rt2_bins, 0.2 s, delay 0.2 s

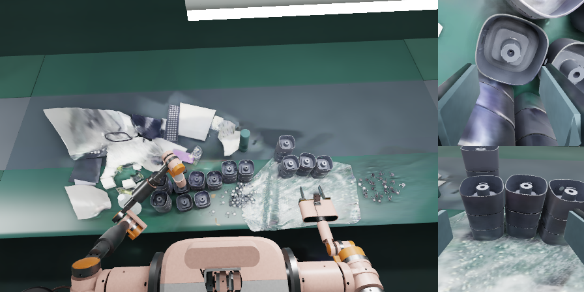R 376 -414 186, 94 1 -34, 2 -100 2, 78. L 466 216 122, 0 0 -100, -86 -51 0, 41. Camera 1 -5 1401, 45 1 -89, -3 -100 -2

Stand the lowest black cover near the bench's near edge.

0 128 128 128 128 128 128 0 127 128 114 128 128 128 117
